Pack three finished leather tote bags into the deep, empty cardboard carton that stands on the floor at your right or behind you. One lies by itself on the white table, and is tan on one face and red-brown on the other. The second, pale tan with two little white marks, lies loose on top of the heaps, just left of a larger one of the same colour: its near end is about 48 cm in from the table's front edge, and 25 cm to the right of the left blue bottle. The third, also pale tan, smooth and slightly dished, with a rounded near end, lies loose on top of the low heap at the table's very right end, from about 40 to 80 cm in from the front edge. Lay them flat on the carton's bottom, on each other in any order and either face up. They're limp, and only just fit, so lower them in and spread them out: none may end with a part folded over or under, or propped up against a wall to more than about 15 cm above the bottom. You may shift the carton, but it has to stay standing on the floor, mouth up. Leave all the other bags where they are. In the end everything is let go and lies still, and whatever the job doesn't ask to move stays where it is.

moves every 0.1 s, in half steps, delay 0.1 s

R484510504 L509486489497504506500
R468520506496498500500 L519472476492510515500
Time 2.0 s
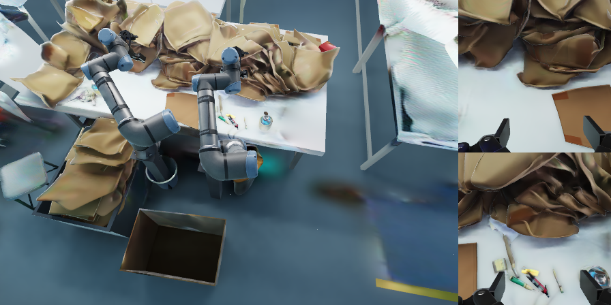C564 R509760501511588547598499478087 L364762532508588546598501479088

R427546515492498501500 L534434446488520532500
R393568519486496502500 L545402420483530546500
R358590525482494502492 L548366396481538561500
R334604530480494502492 L546340380482544571500
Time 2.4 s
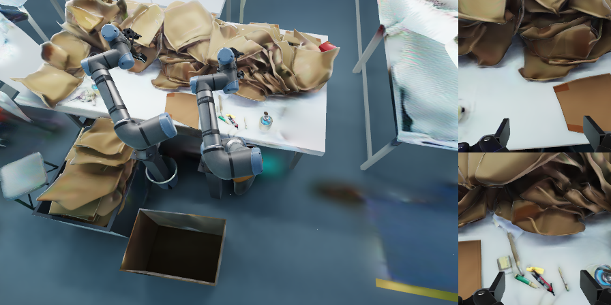C564 R501765502510589544598499479087 L367755526502591542595511472088

R318614532480494502488 L537320371487546576500
R311620533478492503488 L527308368491546578500
R305624533478492503490 L512298368497546577500
R303624534478492503493 L501292371503544576500
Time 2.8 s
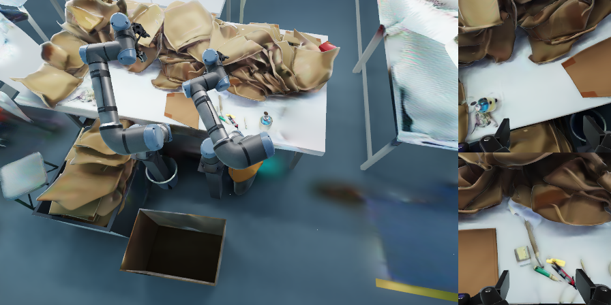C564 R481778506508593537598499482078 L373735511481591537581536454088

R303624534478492503492 L487288377509542573500
R301626534478492503493 L476286380512542571500
R301626534476494503491 L466284387518540568500
R301626534476494503493 L457282392522540566500
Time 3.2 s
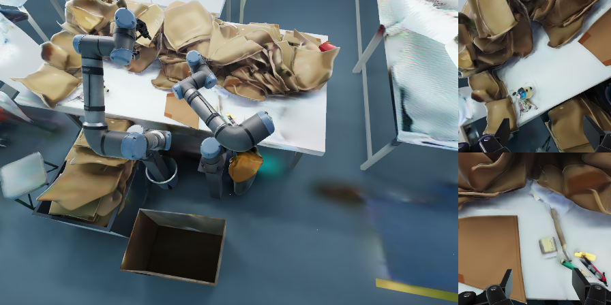C564 R457792511506596528599499485071 L372710496461581544557559442088

R301626534476494503491 L452286401525538561500
R301624534478492503493 L447292408529536557500
R301622536478492505492 L451326427526530545500
R301624536478492505493 L457356443522524536500
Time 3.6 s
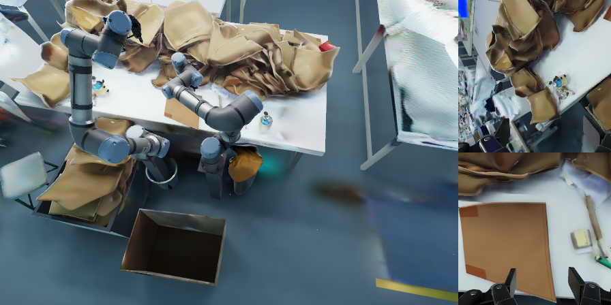C564 R433807515504598519599498488064 L367685484450564558530576442088

R301624536478492505491 L469404463517516524500
R301624536478492505493 L481440478510510515500
R307620535478494503491 L491468489507506507500
R313616532478494503493 L495484495
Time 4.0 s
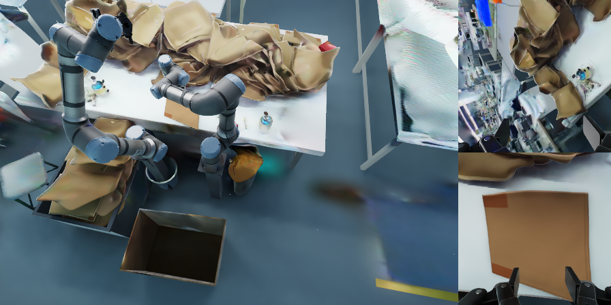C564 R410822519502600510600499492057 L363671478448553567516583446088

R344596527482494502494 L498492498
R374580521486496502500 L500496498
R415554514490496503500
R447532508494498503500
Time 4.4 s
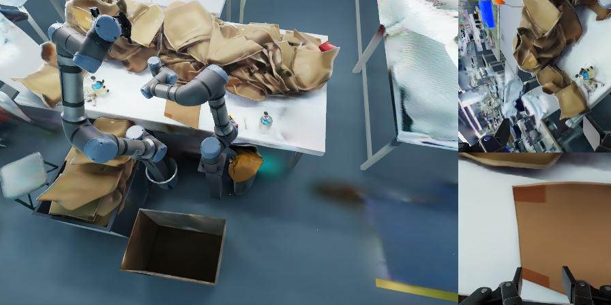C564 R390834523501600502600499494050 L362670478449552568514583447088

R470518506
R484508502
R490504501
R494500501
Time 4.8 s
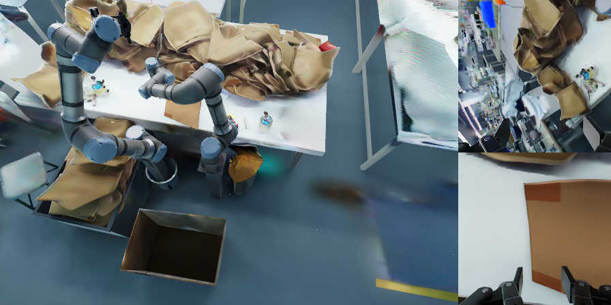C564 R386837524500600500600500494049 L362670477449552568514584447088

R496500500
hold
hold
hold
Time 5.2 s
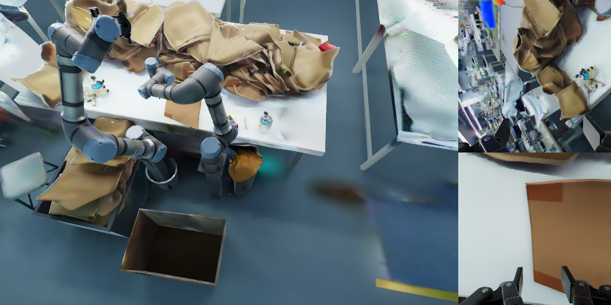C564 R385837524500600500600500495049 L362670478449552568514584447088

hold
R500516500
R498534498
R494570497
R491602495500498498500
R491610495
R493608495
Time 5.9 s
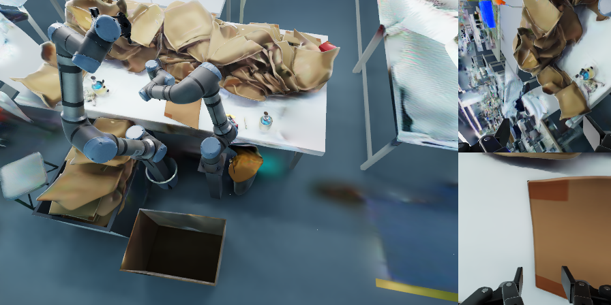C564 R384844524500600500600500495049 L362670478449552568514584447088

R498594496
R500580498
R502558498
R502538498
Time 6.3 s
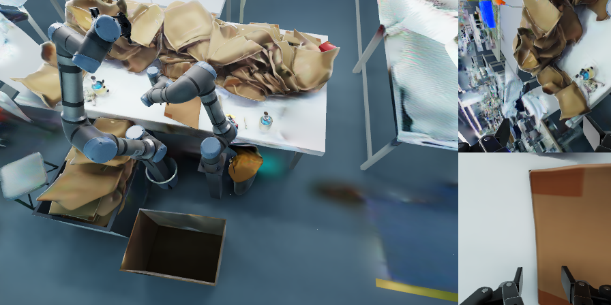C564 R383856523500600500600500496049 L362670478449552568514584447088

R502522500
R502512500
R504506500
R504504500
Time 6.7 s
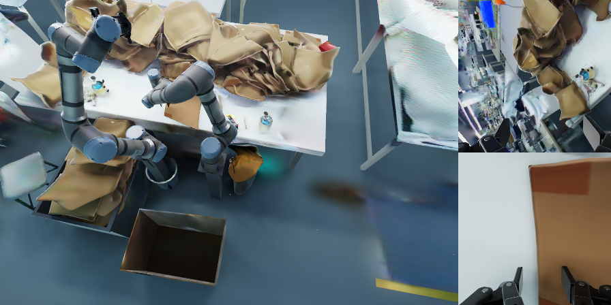C564 R383859523500600500600500496049 L362670478449552568514584447088

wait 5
R500500500
R500502500
R500504500
R500506500
R500508500
R500510500
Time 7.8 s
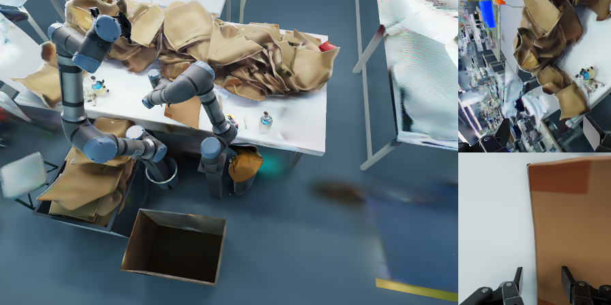C564 R383860523500600500600500496049 L362670478449552568514584447088

R500510500
R498510500
R498510500
R498510500
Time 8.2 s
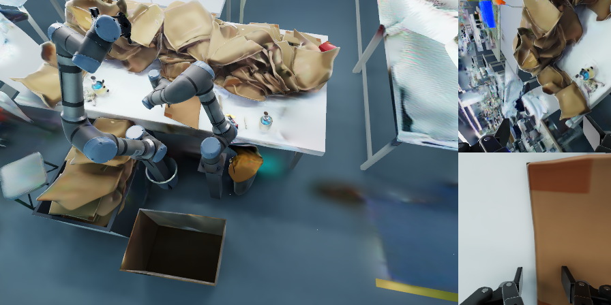C564 R383861523500600500600500496049 L362670478449552568514584447088

R500510500
R500510500
R500510500
R500510500
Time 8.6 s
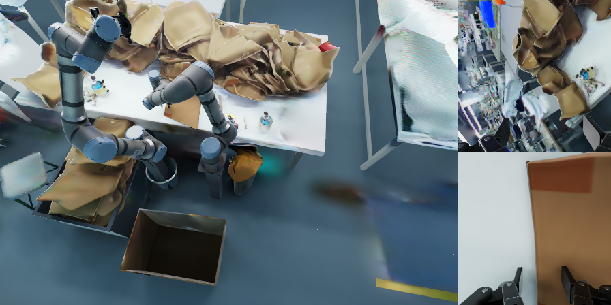C564 R383862523500600500600500496049 L362670478449552568514584447088

R500510500
R500510500
R500500500
R500500500
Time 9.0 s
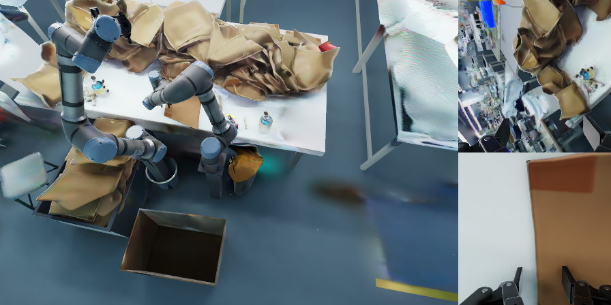C564 R383862523500600500600500496050 L362670478449552568514584447088

R500496500
R500496500
R500494500
R498492500
R498490500
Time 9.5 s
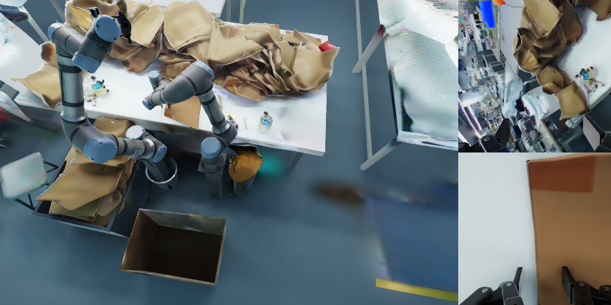C564 R384862523500600500600499496050 L362670478449552568514584447088

R498492502
R496492502
R496494502
R496496502
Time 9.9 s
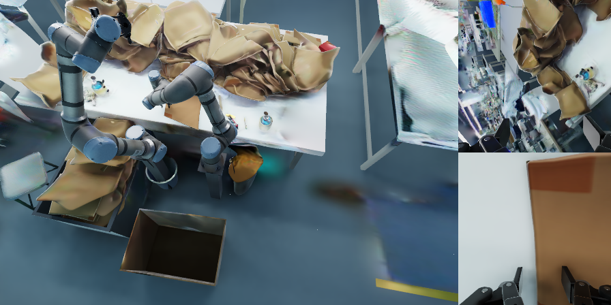C564 R384862523501600500600499496050 L362670478449552568514584447088

R498496502500500502460
R498498500500498502460
R498500500500498502460
hold
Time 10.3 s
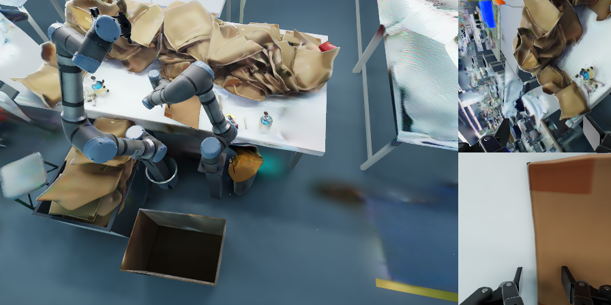C564 R383861523500600500600500496044 L362670478449552568514584447088

R500504500500500500461
R500504498500500500476
R500500500500500500490
R500500500500500500490
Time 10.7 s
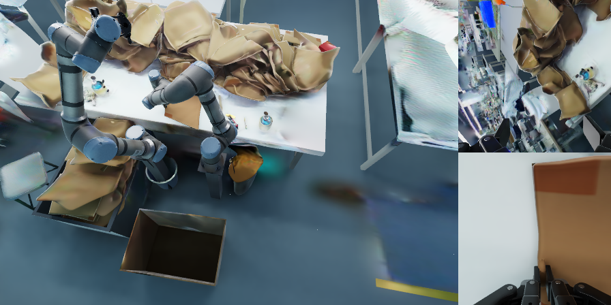C564 R383861524500600500600500496010 L362670478449552568514584447088

R500500500500500500491
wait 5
R506482499
R510464499
R524432499
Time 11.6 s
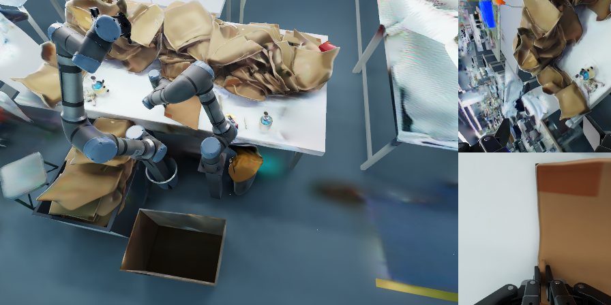C564 R383860524499600500600501496009 L362670478449552568514584447088

R536406498
R558366497
R578334497
R596310497
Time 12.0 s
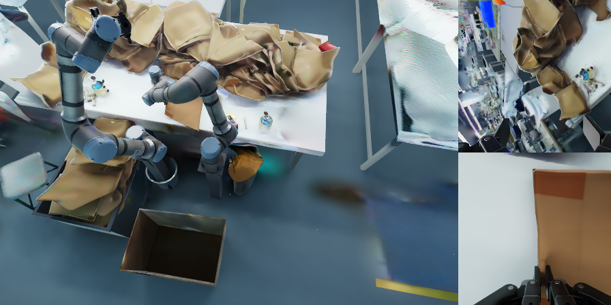C564 R387850523499600500600501496009 L362670478449552568514584447088

R608296495
R618292494
R624290493
R630292493
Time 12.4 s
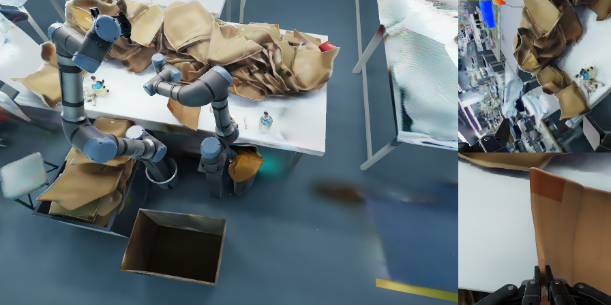C564 R399826523499600500600501496009 L362670478449552568514584447088

R636294492
R640296491
R644300491
R642306491
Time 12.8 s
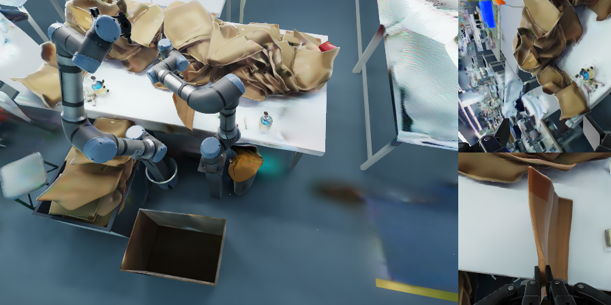C564 R415802523499600500600501496009 L362670478449552568514584447088

R640312491
R618344492
R598372492
R566414494
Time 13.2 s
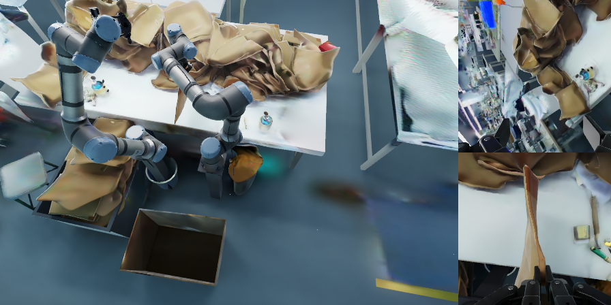C564 R431780522499600500600501496009 L362670478449552568514584447088

R540446495
R522470497
R510486499
R504492500
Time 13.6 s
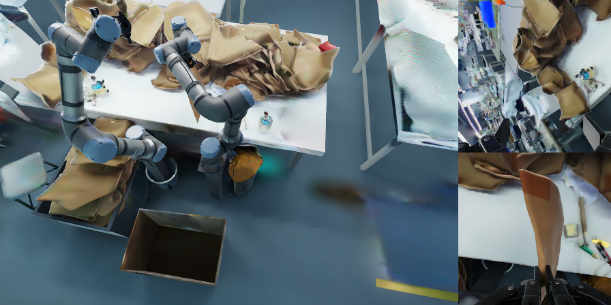C564 R437772521499600500600501496009 L362670478449552568514584447088

hold
hold
hold
hold
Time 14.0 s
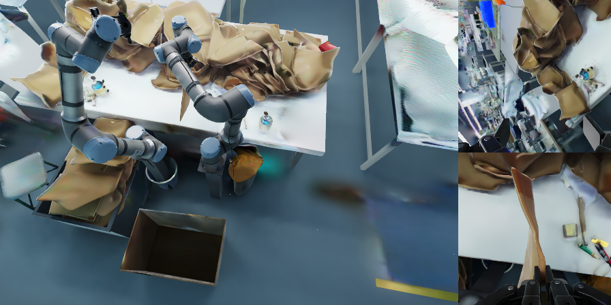C564 R438771521499600500600501496009 L362670478449552568514584447088

hold
hold
hold
hold
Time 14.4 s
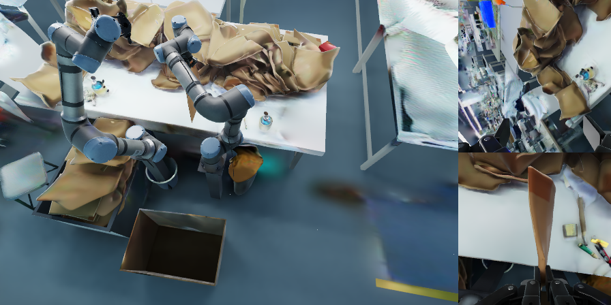C564 R438771521499600500600501496009 L362670478449552568514584447088

hold
hold
hold
hold
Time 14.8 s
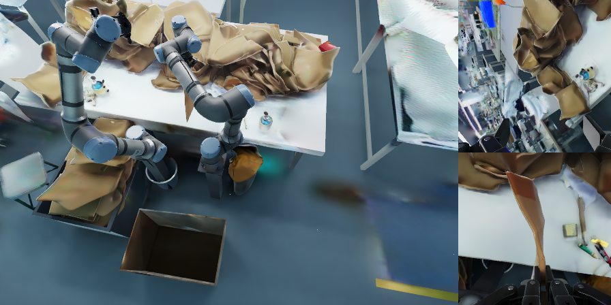C564 R438771521499600500600501496009 L362670478449552568514584447088

hold
hold
hold
hold
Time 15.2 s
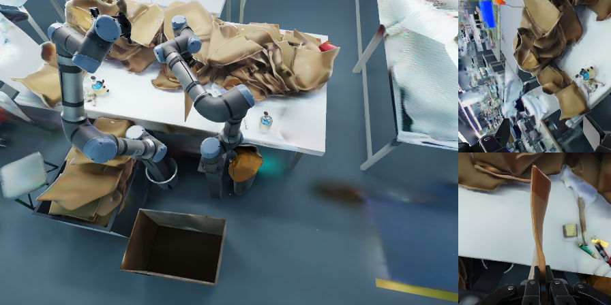C564 R438771521499600500600501496009 L362670478449552568514584447088

hold
hold
hold
hold
